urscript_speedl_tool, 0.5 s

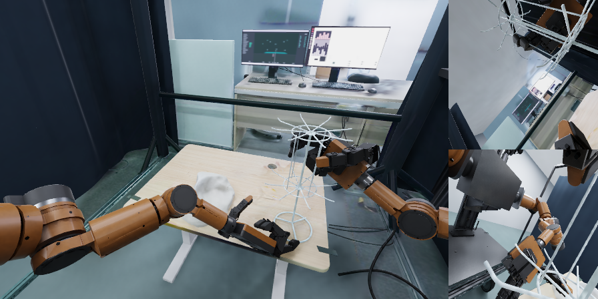R 239 321 518, -87 -7 -49, 49 -30 -82, 67, tips -90 -62 158, -125 -149 147, -92 -158 148, -38 -89 37, -18 -109 36. L 138 539 532, 39 -27 88, 92 14 -37, 150, tips -94 46 167, -172 199 128, -162 233 108, -37 91 42, -18 109 36. Base. Camera 649, 0 50 87, 100 0 0

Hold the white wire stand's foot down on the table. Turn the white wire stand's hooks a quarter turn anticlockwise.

speedl(in_tool([0.003, 0.009, -0.019, -0.82, 0.22, 0.04]), a=5) # right
rq_move(146) # right
set_thumb([-0.002, -0.001, 0.000]) # right
set_index([-0.002, -0.001, -0.003]) # right
set_middle([-0.002, -0.002, -0.002]) # right
set_ring([0.000, 0.000, 0.000]) # right
set_little([0.000, 0.000, 0.000]) # right
speedl(in_tool([0.000, 0.000, 0.000, 0.00, 0.00, 0.00]), a=5) # left
rq_move(0) # left
set_thumb([0.000, 0.000, 0.000]) # left
set_index([0.000, 0.000, 0.000]) # left
set_middle([0.000, 0.000, 0.000]) # left
set_ring([0.000, 0.000, 0.000]) # left
set_little([0.000, 0.000, 0.000]) # left
set_base([0.000, 0.000, -0.002])
